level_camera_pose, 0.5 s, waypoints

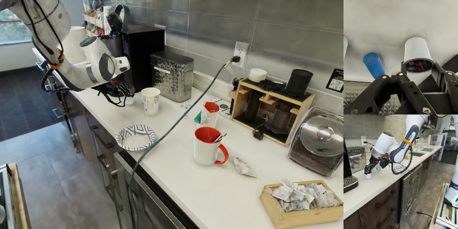R -211 455 912, 28 85 45, -85 0 52, 44. Camera 513, 1 53 85, 100 -2 0
R447614478528585545415500552044

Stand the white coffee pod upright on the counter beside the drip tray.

R448615481528584546415500552004
